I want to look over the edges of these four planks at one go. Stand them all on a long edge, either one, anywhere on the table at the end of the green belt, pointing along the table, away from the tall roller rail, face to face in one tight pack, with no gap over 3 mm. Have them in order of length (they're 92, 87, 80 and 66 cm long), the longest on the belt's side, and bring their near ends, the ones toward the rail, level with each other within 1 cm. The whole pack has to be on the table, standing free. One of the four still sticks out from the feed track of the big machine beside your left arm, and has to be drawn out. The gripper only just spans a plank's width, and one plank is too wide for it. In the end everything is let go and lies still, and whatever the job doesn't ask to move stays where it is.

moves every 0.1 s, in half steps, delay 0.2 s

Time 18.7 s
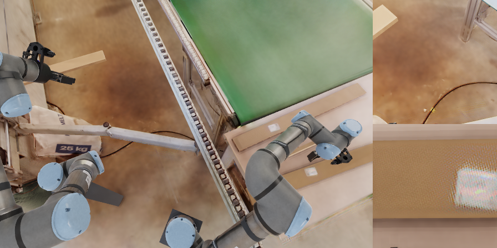C566 R673785323504599486405500468087 L377693386518587546593500463088

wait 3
R500526500
R500552500
R502578498
R499600496
R504586483
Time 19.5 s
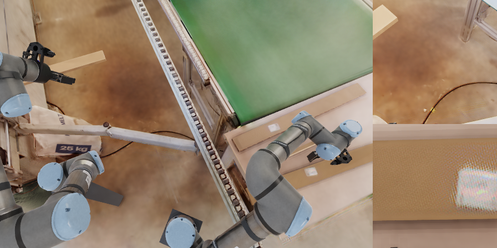C566 R674789323504599487405500469087 L377693386518587546593500463088

R508566470
R517542447
R525524429500498500500
R532514415500496500500
R535508402500494500500
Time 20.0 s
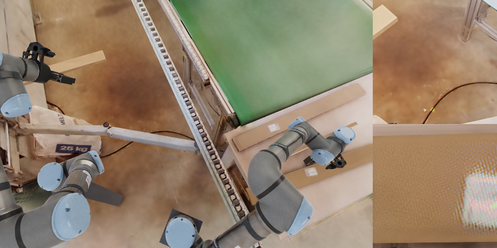C566 R675799319504599487405500468087 L377693386518587546593500463088

R539504399500494500500
R540500397500492500500
R542496394500494500500
R542494394500494498500
R542494394500494498500
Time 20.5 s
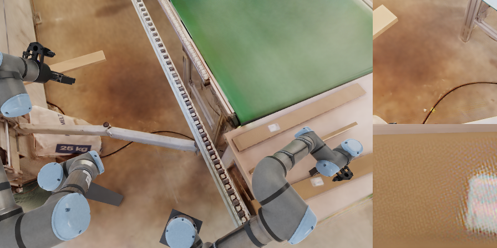C566 R681800304504599487406499466087 L377693386518587546593500463088

R542494394500494498500
R542494394500492498500
R542494394500492500500
R538496403500494500500
R534496414
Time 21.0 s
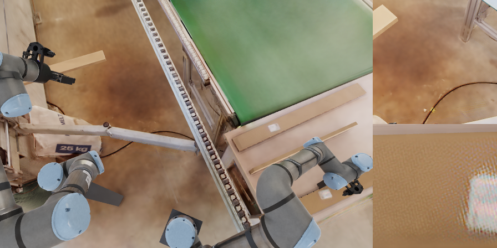C566 R687800289505599487407500463087 L377693386518587546593500463088

R529498428
R523500439
R517500457
R510500473
R507500484
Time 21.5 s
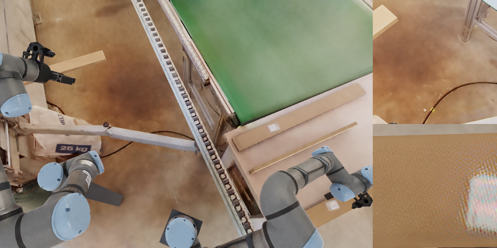C566 R691800277505599487408500461087 L377693386518587546593500463088

R503500493
R501500496
hold
hold
hold
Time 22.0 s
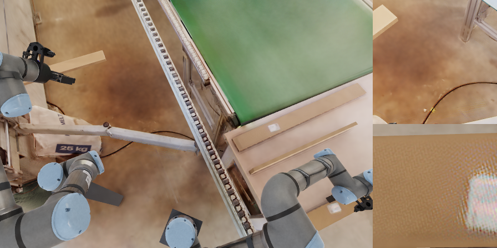C566 R692800276505599487408500461087 L377693386518587546593500463088

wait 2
R499468504502498498500
R497434507503496497500
R506428490516478488500
R515428474528460479500
R524444454544442468500
R533456437554428459500
R535464429561418453500
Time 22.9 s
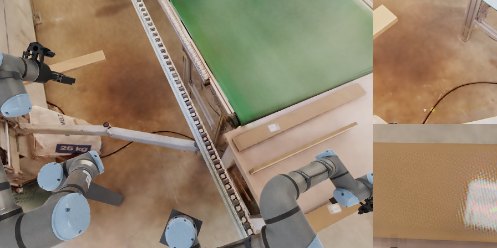C566 R693792274511599495413507452087 L377693386518587546593500463088

R538466424565414451500
R537466420566412448500
R537466420566410446500
R532478425566410446500
R528488432566410446500
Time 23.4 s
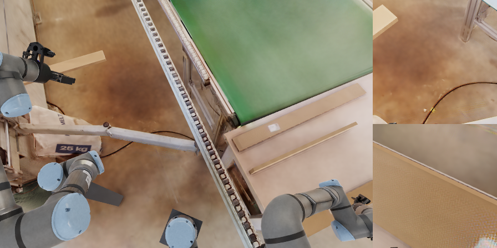C566 R699788263526590536445545429087 L377693386518587546593500463088

R522502450566412448460
R515516466566414448460
R508526480561422453460
R504530489554432459490
R501526496542448468467
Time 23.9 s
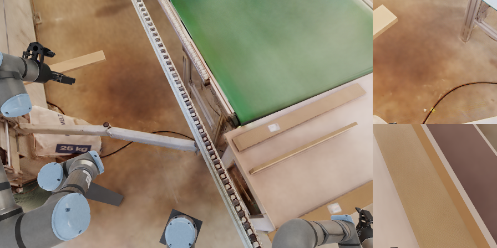C566 R702789255520564574494576436079 L377693386518587546593500463088

R502520498532462476481
R500512500521476485495
R500506500512486491500
R500502500507492496500
hold
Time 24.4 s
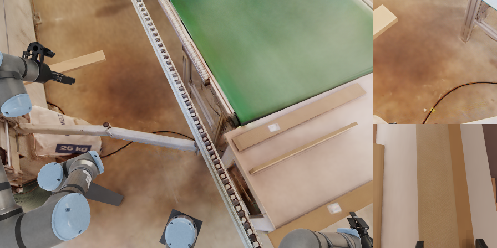C566 R702792254509547588518586452046 L377693386518587546593500463088

hold
hold
hold
R501508504
R499518506
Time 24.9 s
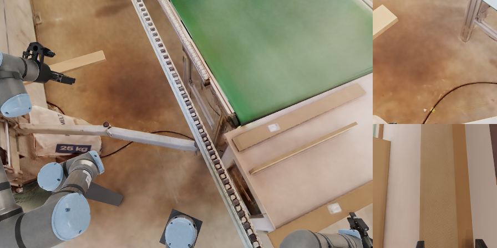C566 R702792254507545589520587454046 L377693386518587546593500463088

R492526520
R486532536
R481534543
R479532546
R485524534
